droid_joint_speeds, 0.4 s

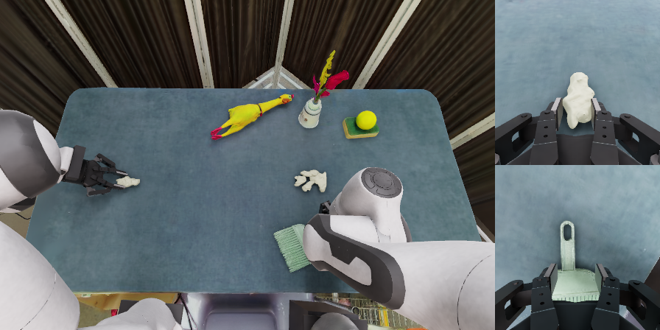R joints 2 -11 3 -172 2 153 22, 273 -227 67, -14 -1 -99, -88 -45 13, 45. L joints 11 34 29 -125 -55 109 120, 399 420 22, 6 -70 -71, -100 -8 0, 32. Camera 154 4 835, 38 2 -93, 7 -100 1

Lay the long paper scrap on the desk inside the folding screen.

[0.00, -0.02, 0.00, -0.01, 0.00, 0.01, -0.01, 0.47, 0.00, 0.00, 0.00, 0.00, 0.00, 0.00, 0.00, 1.00]
